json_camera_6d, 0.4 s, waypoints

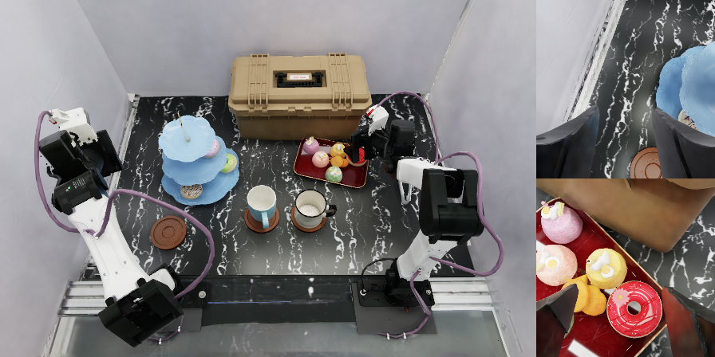R 286 -114 1053, -46 -44 77, 86 -44 26, 78. L -409 -52 812, -26 -47 84, 95 -28 13, 49. Camera 947, -3 -51 -86
{"right": {"position": [0.286, -0.114, 1.053], "rotation": [-0.222, -0.784, -0.580, 0.862, -0.436, 0.260], "gripper": 0.078}, "left": {"position": [-0.409, -0.052, 0.812], "rotation": [-0.178, -0.834, -0.523, 0.949, -0.285, 0.132], "gripper": 0.049}}

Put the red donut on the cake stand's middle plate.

{"right": {"position": [0.296, -0.102, 1.054], "rotation": [-0.237, -0.798, -0.554, 0.869, -0.429, 0.247], "gripper": 0.079}, "left": {"position": [-0.409, -0.052, 0.812], "rotation": [-0.177, -0.833, -0.524, 0.950, -0.285, 0.131], "gripper": 0.050}}
